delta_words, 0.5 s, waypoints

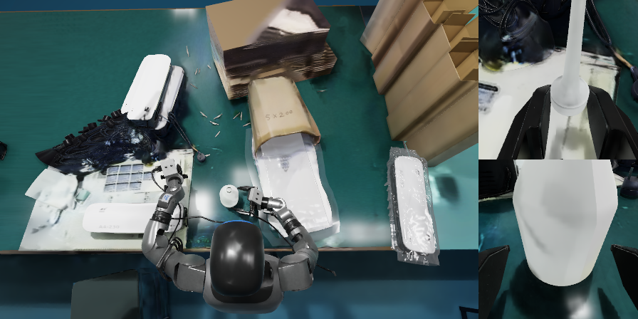R -22 963 269, -95 22 23, 23 1 97, 81. L -280 916 391, -25 52 82, 96 0 29, 26. Camera 1007, -1 91 42, 100 1 0

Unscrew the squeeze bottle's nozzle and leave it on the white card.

R right 46 up 28 near 10 cw 1 tipleft 1 open 1 L left 32 down 54 away 15 tipnear 3 ccw 5 tipright 1 close 26
